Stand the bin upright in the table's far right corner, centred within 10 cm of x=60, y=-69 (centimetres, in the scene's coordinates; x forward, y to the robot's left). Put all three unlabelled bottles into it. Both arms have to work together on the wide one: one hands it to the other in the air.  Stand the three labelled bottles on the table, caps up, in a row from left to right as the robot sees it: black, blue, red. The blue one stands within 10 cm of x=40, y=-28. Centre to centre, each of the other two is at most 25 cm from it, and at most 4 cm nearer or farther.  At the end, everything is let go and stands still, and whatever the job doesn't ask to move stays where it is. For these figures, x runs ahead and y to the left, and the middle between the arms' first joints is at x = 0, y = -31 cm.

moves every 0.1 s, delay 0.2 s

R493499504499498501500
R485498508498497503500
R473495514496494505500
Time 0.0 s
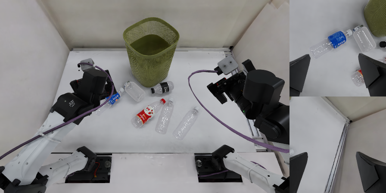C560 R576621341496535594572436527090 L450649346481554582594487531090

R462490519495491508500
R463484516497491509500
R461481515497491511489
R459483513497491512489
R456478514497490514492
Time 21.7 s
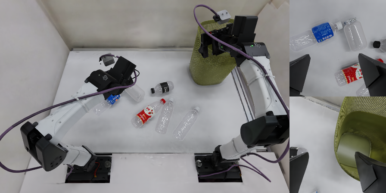C560 R570631394472549583593490537086 L468660357473571565588491546090

R489472459495505511500 L529521512489485496500
R487475457493506512500 L529523510489486496500
R483480455491506513500 L529526509488486496500
R485487467492505510500 L519518503491490497500
R487490470492505509500 L515518501492491497500
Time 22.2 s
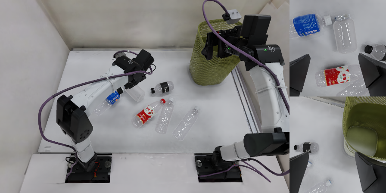C560 R569624381472549582595502532086 L480668365466578553580495559090

R490493474493506509500 L511516499493492498500
R490494475493506508500 L512514502493492497500
R491492476494505507500 L512516503493493498500
R493493482495504505500 L508514499494495499500
R495495487495504504500 L504510498495496500500
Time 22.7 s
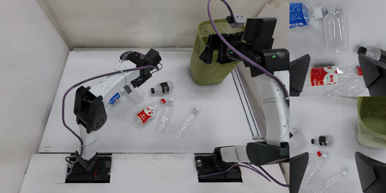C560 R563620369468552579595517527086 L487677370465583543574496567090

R495496490496504503500 L501507498496496500500
R496495491497504503500 L501506499497497500500
R496493490498503503500 L501507499496497500500
R497492491499503502500 L501508499496497500500
R496492491499503502500 L501508500496497500500
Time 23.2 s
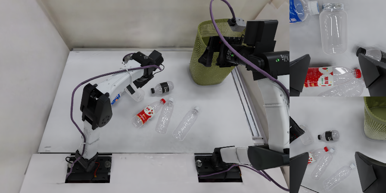C560 R562620365467555577594523524086 L489681371464585539572498569090

R496494493499502501500 L500507499497497500500
R497495496 L499503498497497500500
R499495499 L498500498498498500500
R500496500 L498499498
R500495501 L497499497
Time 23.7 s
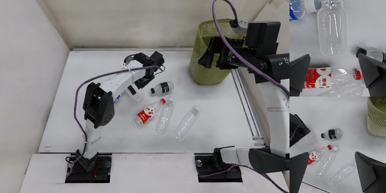C560 R561619362467555577594526522086 L490684371464585537571499570090

R500495501 L497499497
R499495501 L497499498
R500498502 L498500498
R500503503 L498500499
R500504503 L498501499
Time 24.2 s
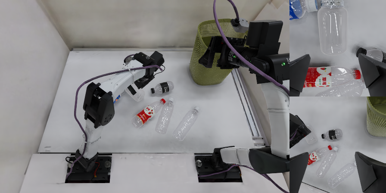C560 R561617361468554578594526522086 L490683371464586537571500571090

R500504503
R500502502
hold
hold
hold
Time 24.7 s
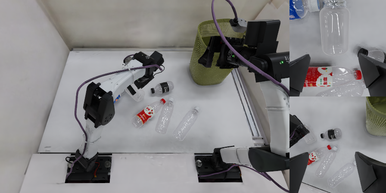C560 R561618362469555577595525520086 L489684370463586535570501571090

L499508503
L498516505
L495529508
L493541509
L492546510
L495542511
L498533509502503499500
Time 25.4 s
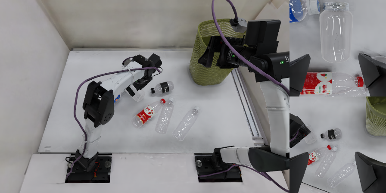C560 R561618362469555577595525520086 L487691372462586534569502573090

L500528508502504499500
L500524507502504499500
L499522506501503500500
L498520505
L498518503
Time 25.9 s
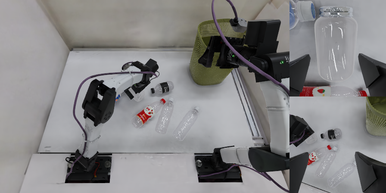C560 R561618362469555577595525520086 L485701374462586535569501573090

L498517501499503501500
L497517499499503501500
L496517500499503501500
L496518499499503501500
L497515499499503501500
